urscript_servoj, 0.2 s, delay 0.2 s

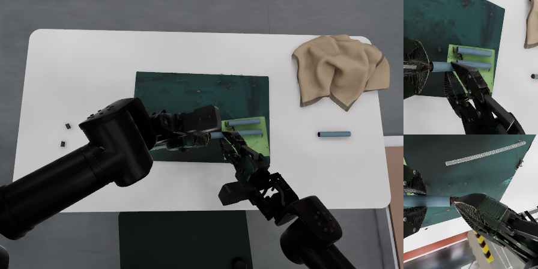R joints 11 -35 29 -100 34 10 6, 427 -153 85, 77 37 -52, 63 -29 72, 17. L joints -55 18 -80 -82 25 45 -33, 428 -94 115, 3 -51 -86, -100 -6 0, 5. Camera 308 -34 850, 17 -7 -98, -10 -99 5
servoj([0.1838, -0.6035, 0.5067, -1.7392, 0.5936, 0.1689, 0.0965]) # right
rq_move(208) # right
servoj([-0.9686, 0.3133, -1.4019, -1.4383, 0.4308, 0.7930, -0.5750]) # left
rq_move(243) # left

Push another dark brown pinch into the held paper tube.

servoj([0.1835, -0.6034, 0.5070, -1.7399, 0.5931, 0.1700, 0.0973]) # right
rq_move(226) # right
servoj([-0.9652, 0.2873, -1.4064, -1.4066, 0.4247, 0.7852, -0.5723]) # left
rq_move(254) # left
